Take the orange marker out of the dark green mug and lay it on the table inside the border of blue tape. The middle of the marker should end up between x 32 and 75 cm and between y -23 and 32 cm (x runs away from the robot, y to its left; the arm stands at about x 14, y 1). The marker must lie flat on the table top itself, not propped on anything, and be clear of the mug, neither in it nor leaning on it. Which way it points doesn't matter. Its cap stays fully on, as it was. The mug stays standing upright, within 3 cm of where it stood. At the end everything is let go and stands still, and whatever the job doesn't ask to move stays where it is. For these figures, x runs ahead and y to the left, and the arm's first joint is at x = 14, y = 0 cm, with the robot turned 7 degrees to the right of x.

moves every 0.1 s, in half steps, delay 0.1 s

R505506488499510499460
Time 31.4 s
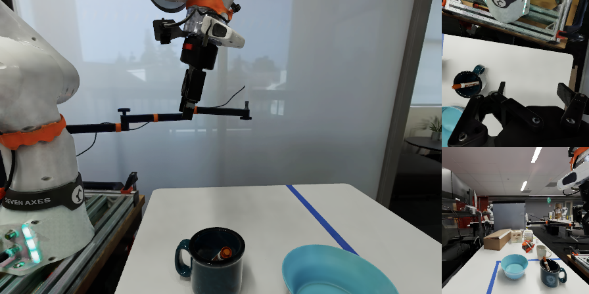C515 R479522388474597498477495597085e385424355

R512512476497518494460
R521522457494534492462
R530530441492544488472
R534534428490552485481
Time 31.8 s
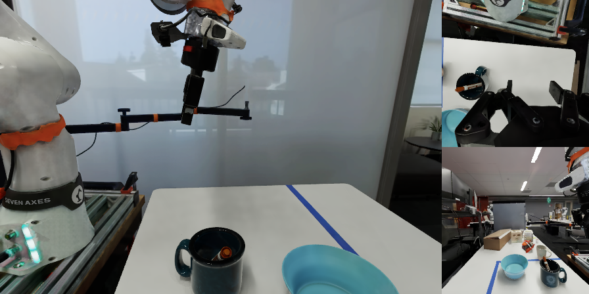C515 R481524384476597500488497599054e385424357

R534534422487554485491
R533534421487554485500
R531534423487554485500
R533534424487556485500
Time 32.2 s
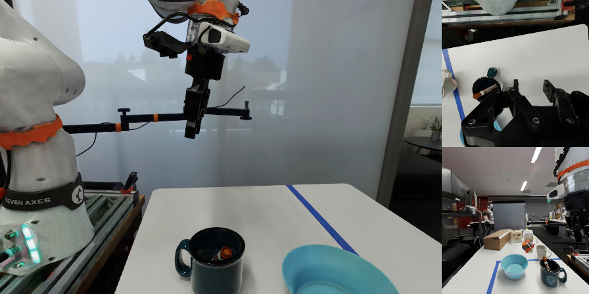C515 R486530374482598501515502599044e385424360

R531534423485556484500
R533536424485556484500
R531540425485554486500
R530542427485554486500
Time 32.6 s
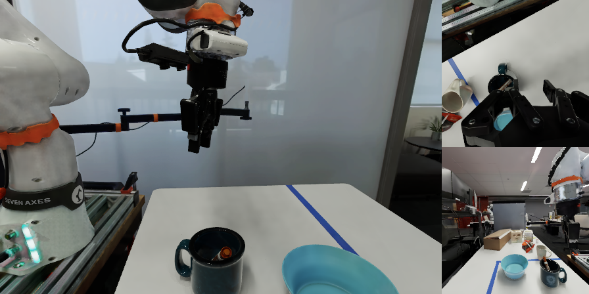C515 R491535364490600500542504591044e386424364

R530544427484554488500
R531546428484554488500
R530546430484554488500
R530548430485554489500
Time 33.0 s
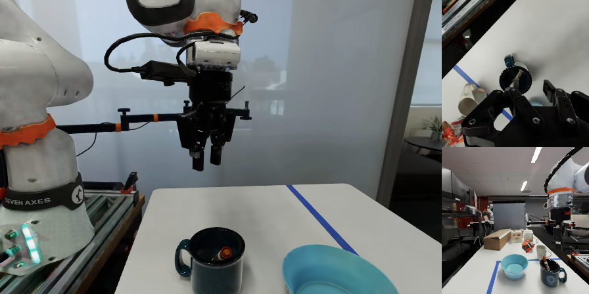C515 R495540356496600497562504578044e390423367

R529550431485554489500
R527554433485554489500
R525554438487550491500
R518544454490538493500
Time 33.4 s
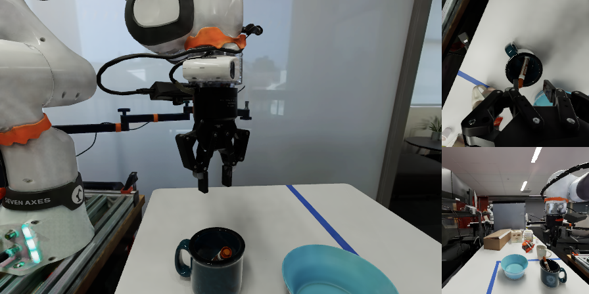C515 R499547347501600492581504558044e398421370

R514540464491532495500
R515534470491530495500
R512532473491528495500
R509528476491524495500
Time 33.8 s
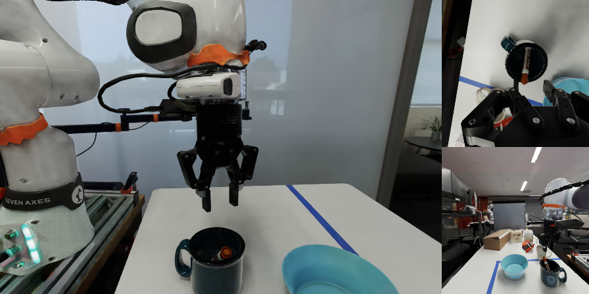C515 R502553342503599489590502543044e406419370

R506524479494518495500
R505522480494516495500
R504520484494516497500
R504522484494514497500
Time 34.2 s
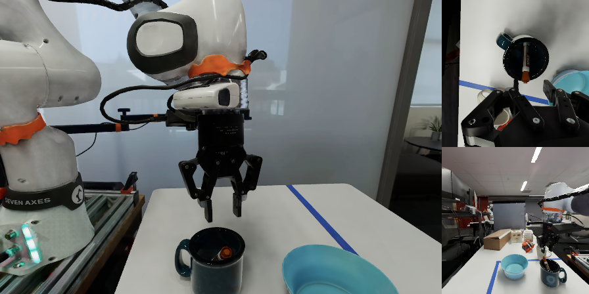C515 R503557339504599487594501533044e411419369

R502522486494514497500
R502516489494510497500
R501512490496508499500
R501506493
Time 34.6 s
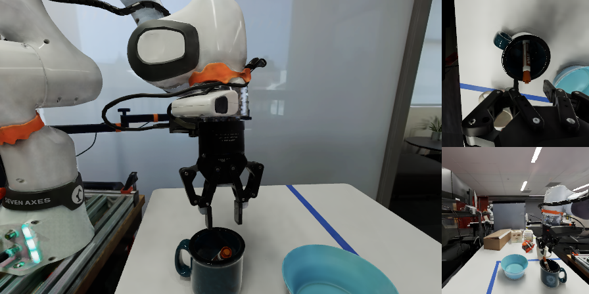C515 R503559338504599485596500528044e414418369

R501502493
R501500493
R501500493
R501500493
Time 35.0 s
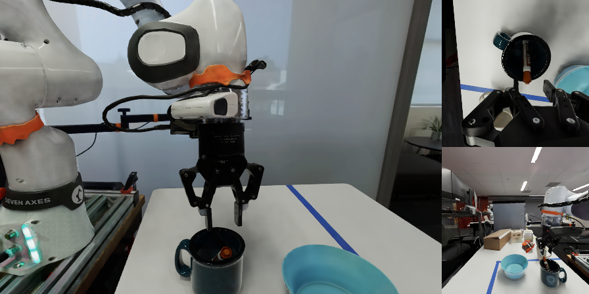C515 R503559338504599485596500527044e415418369

R501500496
hold
hold
hold
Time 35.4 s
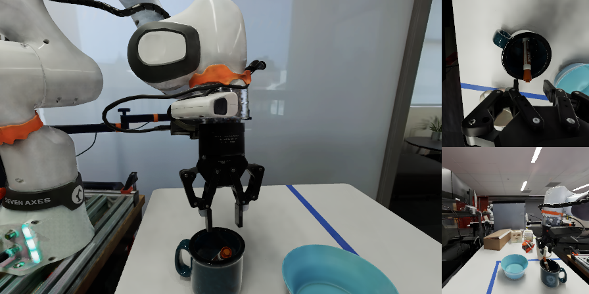C515 R503559337504599484596500527044e415419369

hold
R503518494
R504534490
R502538489
R501542490
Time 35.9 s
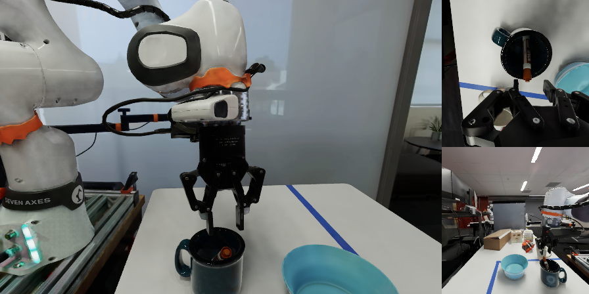C515 R503561336505598483596500527044e418418369

R503538494
R504532496
R506526497
R507522496
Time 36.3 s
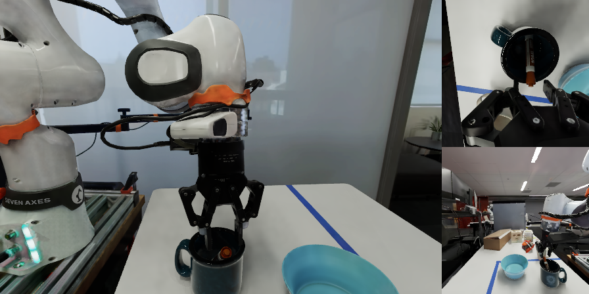C515 R503567335504598483596500527044e424418365

R508514497
R508514497
R510514495
R508514497
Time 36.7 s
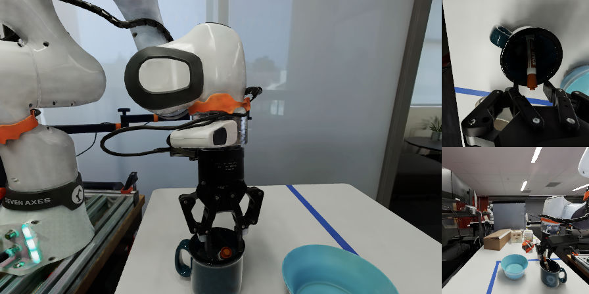C515 R503569335504599483596500527044e427419363

R507510496
R507506498
R507502498
R507500498
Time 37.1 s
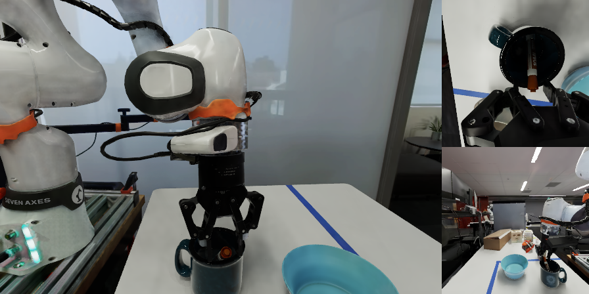C515 R503571335504599484596500527044e430419361

R507498498
R506498497
R506498497
hold
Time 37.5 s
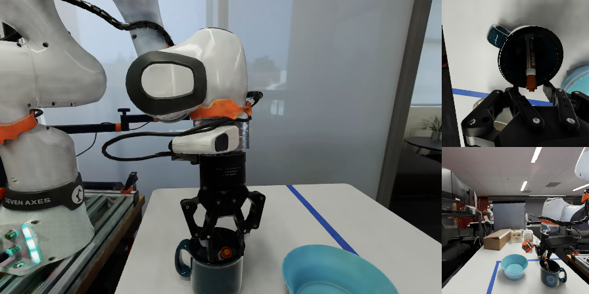C515 R504571334504599484596500527044e430419360

hold
hold
hold
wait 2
R497500500500500500460
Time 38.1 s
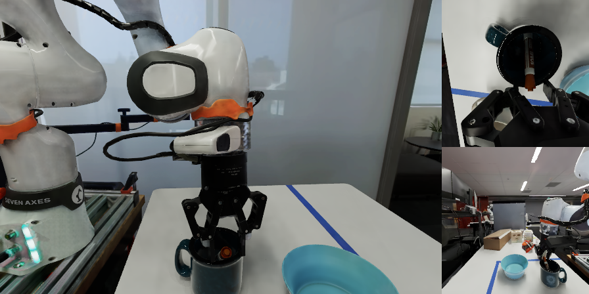C515 R504571334505599484596500527044e430419360

R497500500500500500460
R497500500500500500460
R497500500500500500468
R497500500500500500478
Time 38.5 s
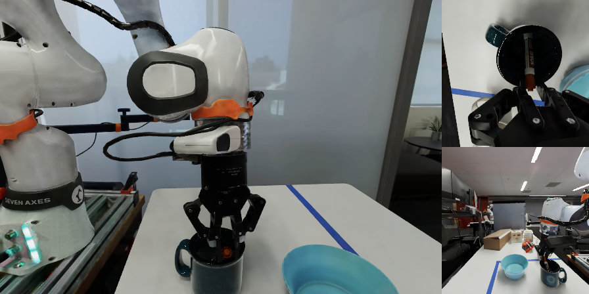C515 R504571334505599484596500527021e430419360

R497500500500500500482
R497500500500500500482
R497500500500500500482
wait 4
R500482489
R504464479
R506420467
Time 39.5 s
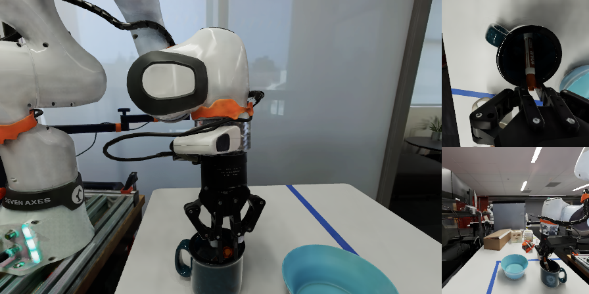C515 R504571334504599485596500526018e429419361

R510380460
R513350468
R511336483496494499490
R504376498497494497490
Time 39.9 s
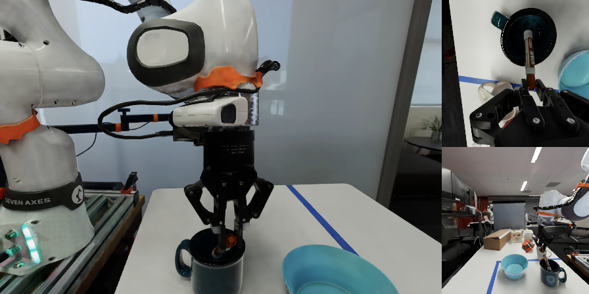C515 R506558328503599484597501525018e420418366

R499422507
R496464510
R493488510
R495498509506498503490
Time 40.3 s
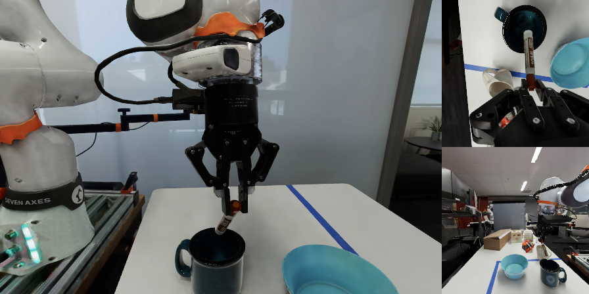C515 R506545327505598482596500526018e408419373

R496498507
R500496506
R503496503
R504494501
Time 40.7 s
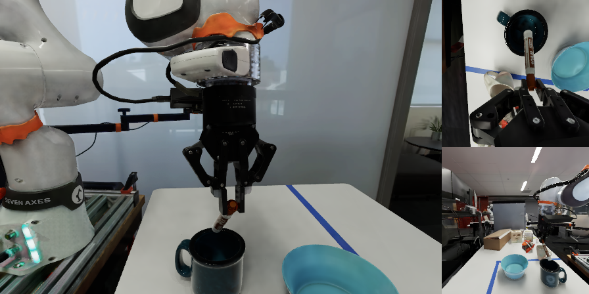C515 R505546328504599484596500527018e407419372

R503494500
R503496500
R503496500
hold
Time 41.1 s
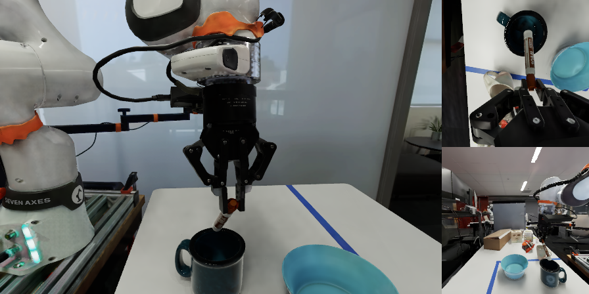C515 R505545328504599484596500527018e407419372

hold
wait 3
R514504526509500503490
R526504554519500504490
R538508577527500506490
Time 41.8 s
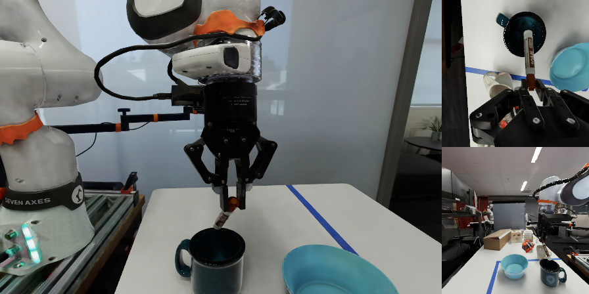C515 R506545331504599487596500527018e408419372

R545514586530498509490
R548520586533498512490
R540522565526500510490
R542530564527500509490
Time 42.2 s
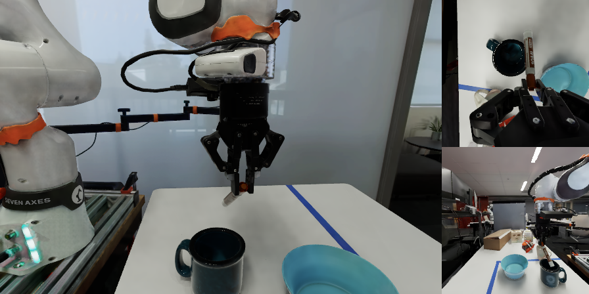C515 R511545343501600499596499527018e411419369

R543534565529500510490
R545538575531500510490
R540534559526500510490
R540540559526500510490
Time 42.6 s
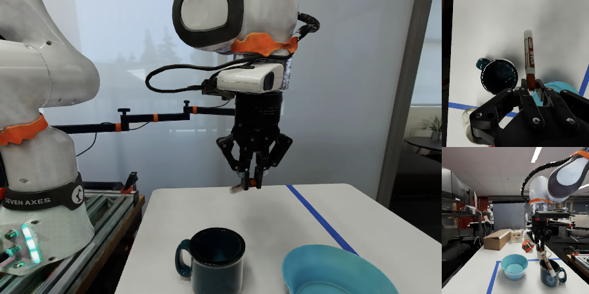C515 R516547354497599513596499528018e419418364

R542546561527500512490
R545552569530500512490
R539546555524502509490
R539554552526502510490
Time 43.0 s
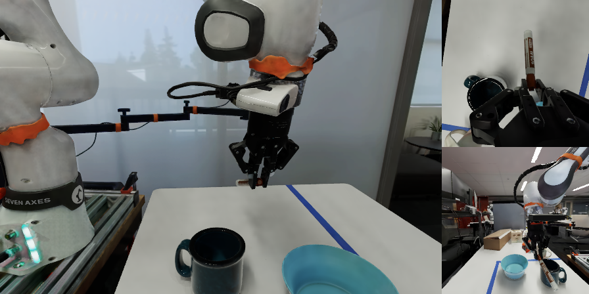C515 R521551364493596527596499528018e429419360

R539562555526502510490
R540568562530502512490
R534562548524502509490
R534570546526500510490
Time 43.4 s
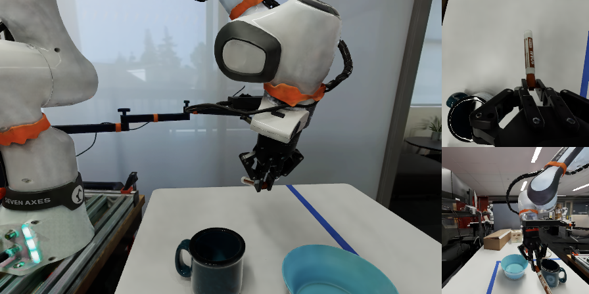C515 R525558374490591540596499528018e440421357

R533578544526500510490
R534586551530502512490
R530578541524502509490
R527586536519502509490
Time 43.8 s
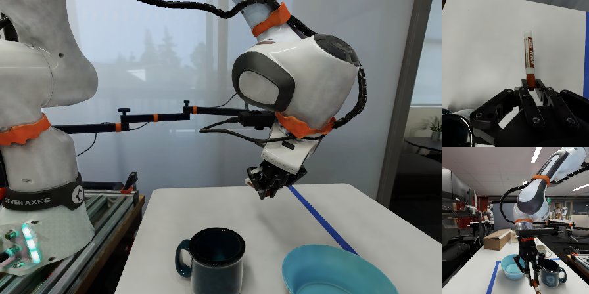C515 R529566381486585551596499528018e452427353

R525592532513502507490
R522592529509502505490
R522590526507504504490
R519584518
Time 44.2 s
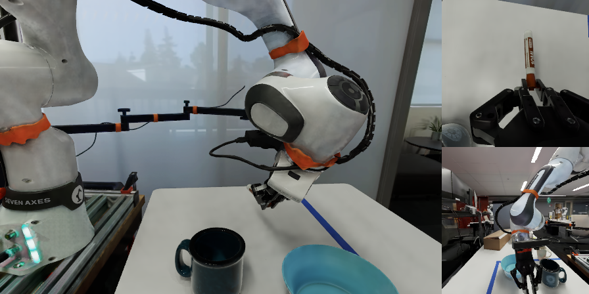C515 R531576386483579558596500529018e463433349

R517576511
R514568505
R513558501496504499490
R511550500496504499490
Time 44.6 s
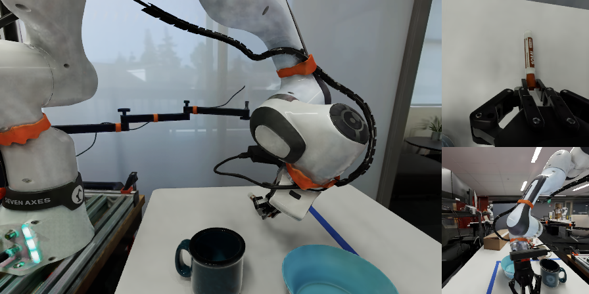C515 R532583389482578560596500529018e470439348

R508544500496504499490
R507544498494504497490
R506544497494504497490
R506546497496504499490
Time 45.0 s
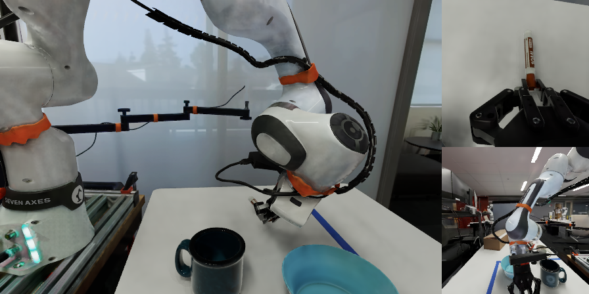C515 R533587389482578560596500529018e472441347

R506542497496504499490
R506536497496504499490
R504530496494506500490
R504526496494506500490
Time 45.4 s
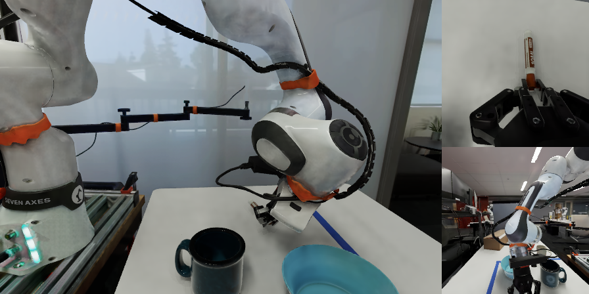C515 R533589389482578560596500529018e474443347

R504524496494506500490
R501522496494504500490
R499516499
R500508500
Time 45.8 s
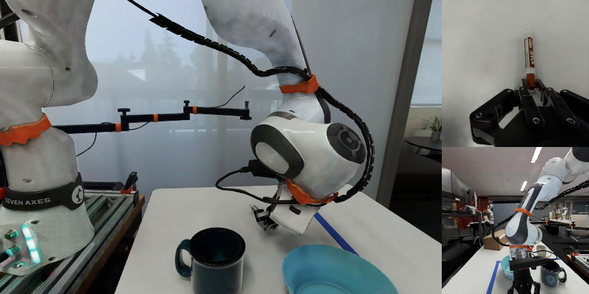C515 R533592389483579559596499528018e475444347

hold
hold
R501496499
R499496499
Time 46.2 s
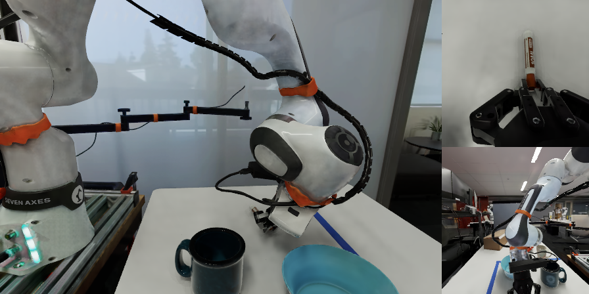C515 R533593389483579559596500527018e475444347

R499496499
R497498497
R497498497
R497498497
R497498497
R497498497
R497498497500500500527
R499496499500500500527
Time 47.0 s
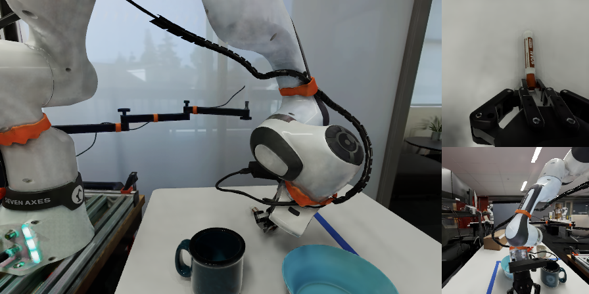C515 R534593389483579559596500527018e475444347

R499496499500500500527
R499496499500500500518
R499498499500500500509
hold
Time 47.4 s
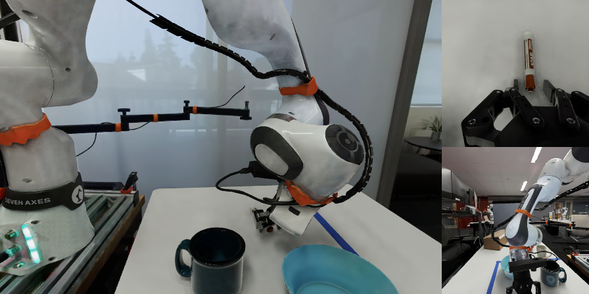C515 R534592389483579559596500527045e475444347

R496500499
R496500499
R496500499
R496500499
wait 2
R500476492
R504452484
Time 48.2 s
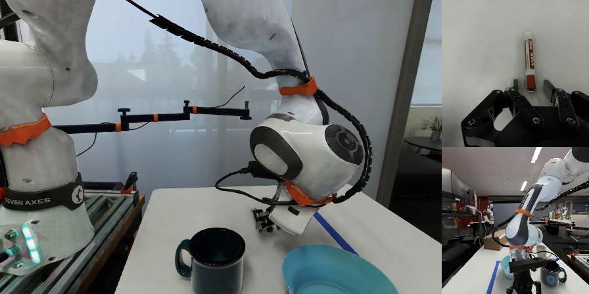C515 R533592389483579558596500527045e475444347

R506410470
R507376460
R502398466
R495430476
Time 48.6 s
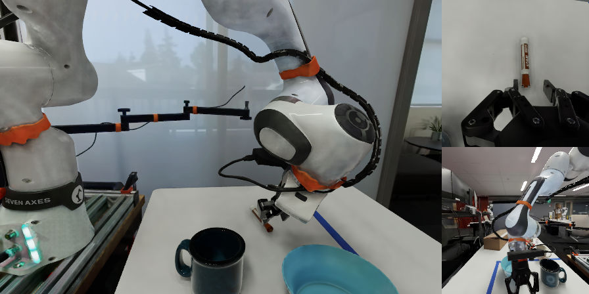C515 R536582385484580558596500527045e470439347

R490470490
R487496499
R492504500
R494504500
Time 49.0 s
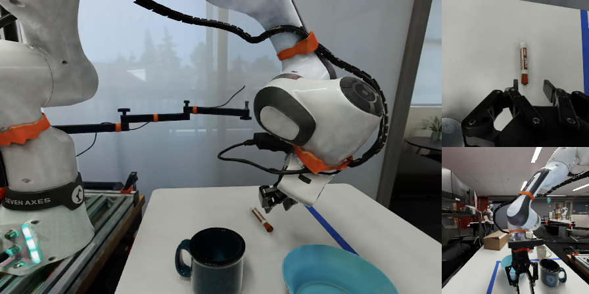C515 R535575383485580558596499527045e464434348

hold
hold
R506502500
R507502501
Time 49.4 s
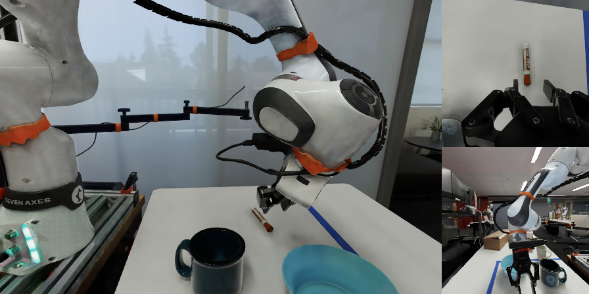C515 R534575383483580558596500527045e465434348

R507502501
R507502501
R507502501
R504502501
hold
